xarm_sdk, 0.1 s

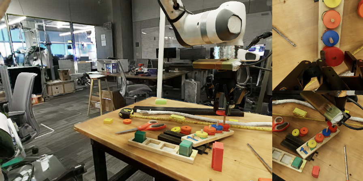R 657 -67 93, -8 -2 -100, 16 99 -3, 36. Camera 63 -305 298, 63 74 -22, 76 -65 -3
arm.set_servo_cartesian([656.6, -67.0, 92.6, -178.2, -4.6, 170.9])
arm.set_gripper_position(373)

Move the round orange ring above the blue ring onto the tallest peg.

arm.set_servo_cartesian([663.9, -67.9, 88.3, -178.1, -4.5, 170.8])
arm.set_gripper_position(3)
